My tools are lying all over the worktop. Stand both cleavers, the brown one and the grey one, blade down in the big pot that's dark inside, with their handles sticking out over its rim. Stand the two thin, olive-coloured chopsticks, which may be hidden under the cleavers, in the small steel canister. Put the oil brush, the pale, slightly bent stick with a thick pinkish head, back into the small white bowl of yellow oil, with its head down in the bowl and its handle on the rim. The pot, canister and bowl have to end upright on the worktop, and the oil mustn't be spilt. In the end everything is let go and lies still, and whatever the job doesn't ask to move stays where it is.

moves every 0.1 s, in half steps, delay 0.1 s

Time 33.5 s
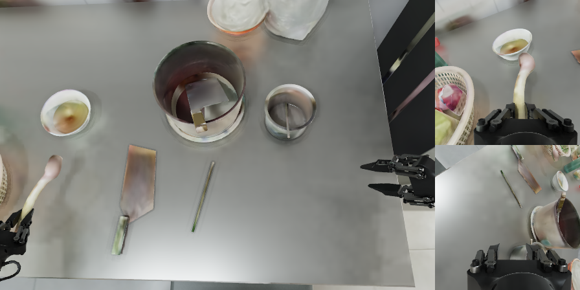C570 R561662290434571526457436563049e638593183 L374688283494567574595526484018e376632141

L493496564495506512490
L491498566495504512490
L491492570493504512490e452442594
L492494544496502508490e463440564
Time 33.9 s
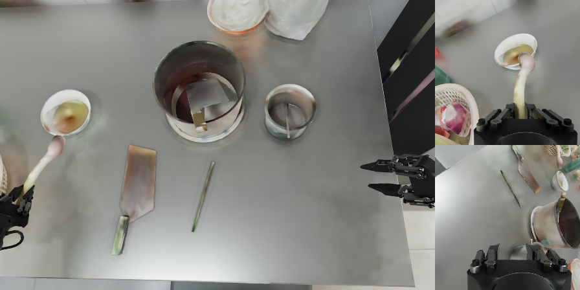C570 R561662290434571526457436563049e638593183 L373687297491570571592533479018e367624157

L488494545496502510490
L495502554493504512490
L488486575495506514490e481444597
L488492545496502510490e487454563
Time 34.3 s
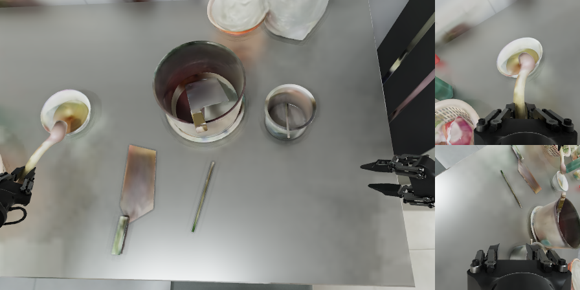C570 R561662290434571526457436563049e638593183 L371685309487572569588540475018e361614174

L486496545493502514490
L493502562489506519490
L486496575489508523490e505440610
L480506577485508531490e514428625
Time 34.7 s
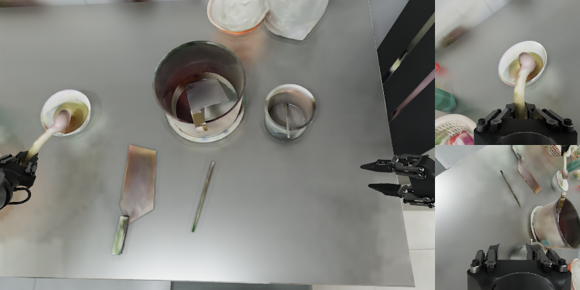C570 R561662290434571526457436563049e638593183 L371686316485574566585544471018e361606187

L481516573484510537490e524422635
L477512561486510535490e525430615
L472510545490508533490e524446591
L475512527493504524490e521470559
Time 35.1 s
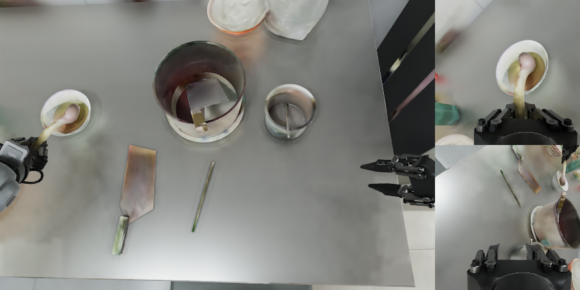C570 R561662290434571526457436563049e638593183 L371690326475575561574555462018e364599203

L490522510495502512490
L496522506496502508490
L496516506498502506490
L500516502496502506490
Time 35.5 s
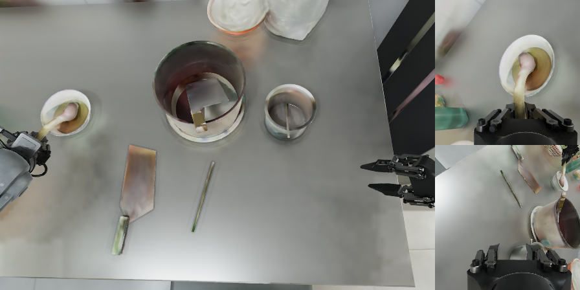C570 R561662290434571526457436563049e638593183 L370693328471575559570559459018e367596211

L500514502498502506490e511484523
L500508506498502504490
L496506506
L498506506498500504490
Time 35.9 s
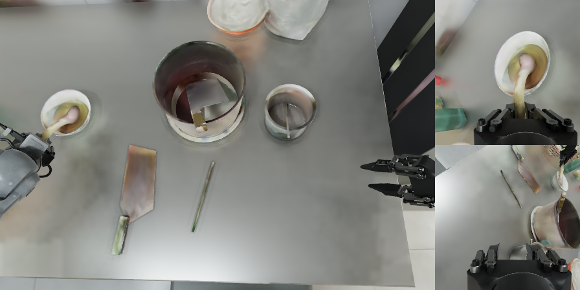C570 R561662290434571526457436563049e638593183 L370696328469575558568560458018e368594214

L500506504
L502506500e507486514
L498504498e504484510
hold
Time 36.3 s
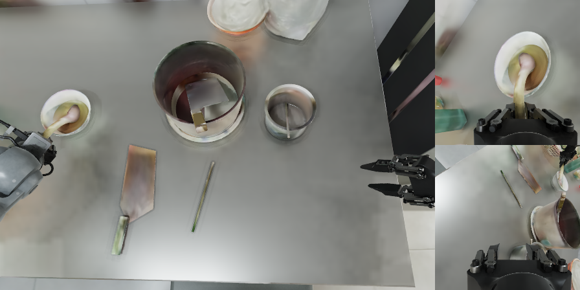C570 R561662290434571526457436563049e638593183 L370696329469575558567561458018e369594216

hold
hold
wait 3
L500502498500500502518
L500502498500500502518
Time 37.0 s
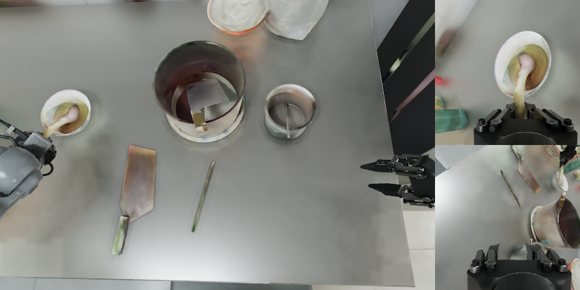C570 R561662290434571526457436563049e638593183 L370697328468575558567561457025e370593216

L502500500500500500516
L502498502500500500505
L502498502
L500496504
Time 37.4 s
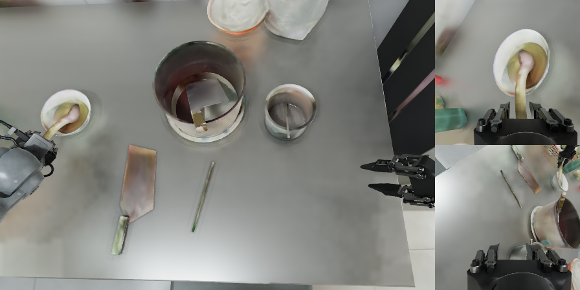C570 R561662290434571526457436563049e638593183 L370697328468575558567561457036e369592216

L500498502
L508478490
L515460475
L530450461504500494500
L539454446504500492500
